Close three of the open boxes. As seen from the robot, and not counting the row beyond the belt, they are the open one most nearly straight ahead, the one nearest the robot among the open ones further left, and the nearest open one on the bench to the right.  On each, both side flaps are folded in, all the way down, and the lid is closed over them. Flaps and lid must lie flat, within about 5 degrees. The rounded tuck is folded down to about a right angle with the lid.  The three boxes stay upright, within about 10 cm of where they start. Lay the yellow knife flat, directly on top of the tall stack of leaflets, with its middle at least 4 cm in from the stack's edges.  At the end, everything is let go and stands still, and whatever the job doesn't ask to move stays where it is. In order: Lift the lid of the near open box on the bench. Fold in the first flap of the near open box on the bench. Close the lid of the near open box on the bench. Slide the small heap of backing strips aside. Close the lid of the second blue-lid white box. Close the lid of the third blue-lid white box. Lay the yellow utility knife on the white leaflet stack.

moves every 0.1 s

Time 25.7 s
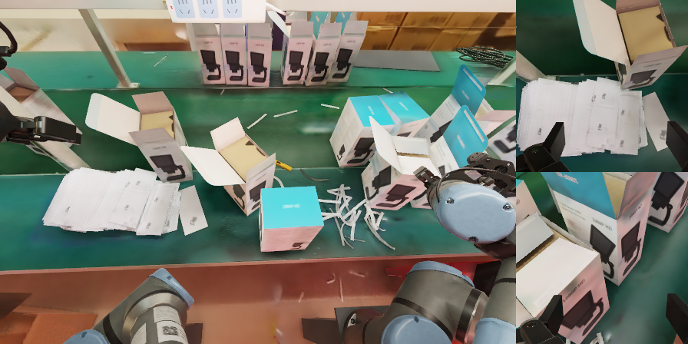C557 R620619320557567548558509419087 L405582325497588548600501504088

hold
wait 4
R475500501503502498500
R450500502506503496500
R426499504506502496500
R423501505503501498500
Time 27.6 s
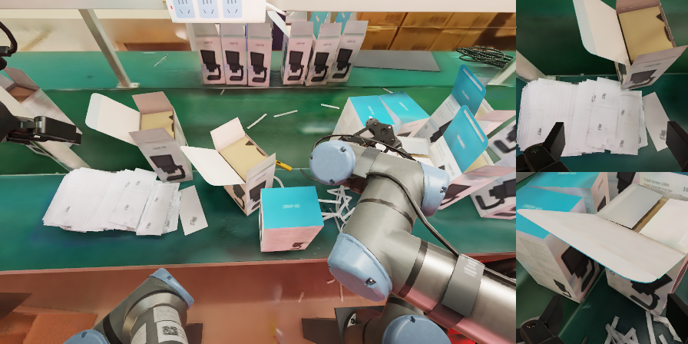C557 R582622348561562550556511418087 L405582325497588548600501504088

R505496525
R507492517
R514480507
R520471504
R529465500
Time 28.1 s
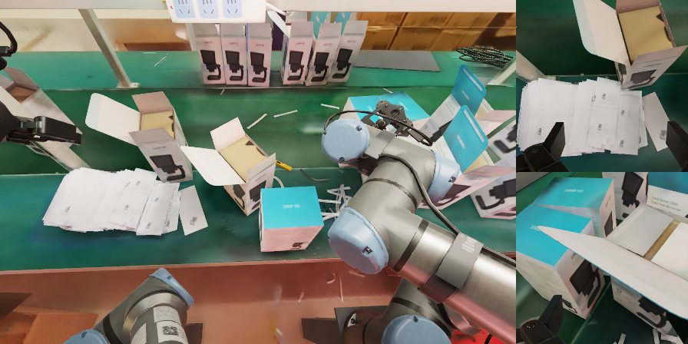C557 R588614353561562550556511418087 L405582325497588548600501504088

R534467498
R542476495501496502500
R546483494502493504500
R546498491505484509500
R541505489506477512500
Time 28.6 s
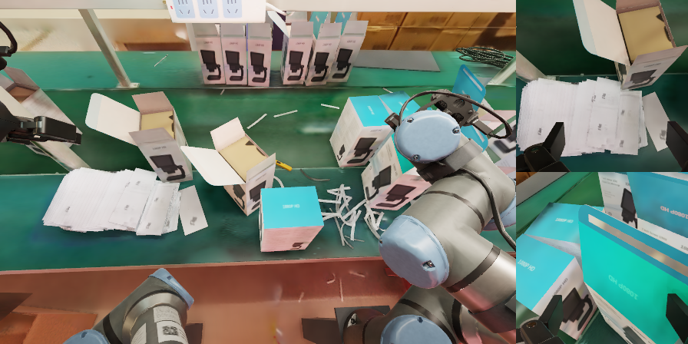C557 R607607351549564559565518426087 L405582325497588548600501504088

R535515487507471514500
R530519487507470514500
R522525491506475512500
R518526493505480510500
R512528497503487507500
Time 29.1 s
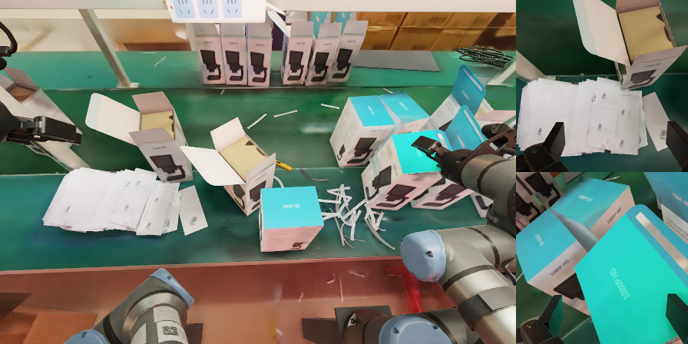C557 R618616347509562578582539459087 L405582325497588548600501504088

R510529497502490505500
R513518498501495502500
R520506497
R525497497
R525496497
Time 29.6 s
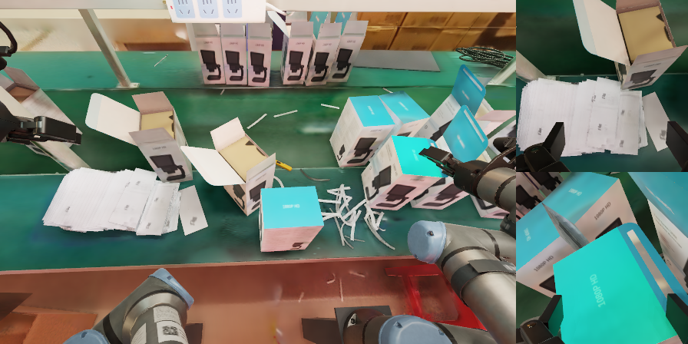C557 R627621345503561579584542465087 L405582325497588548600501504088

R516503498
R507511500
R500516501
R499517501
R498513500
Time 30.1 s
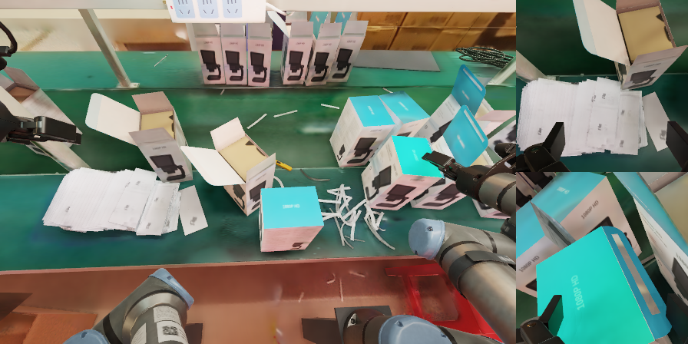C557 R629626345503561579584542465087 L405582325497588548600501504088

R497510501
R495506501
R493505501
R493503501
R494501500
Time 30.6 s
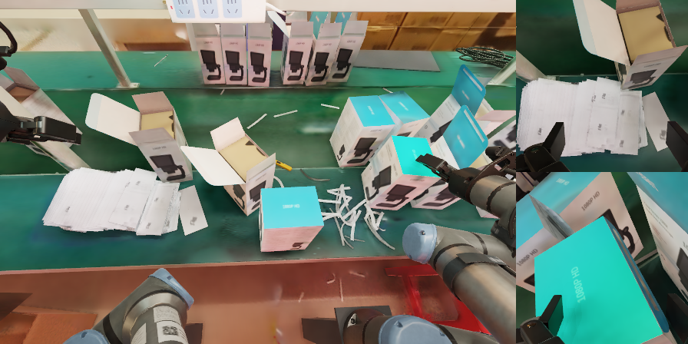C557 R627628345503561579584542465087 L405582325497588548600501504088

R497500501
hold
hold
hold
hold
R504497496
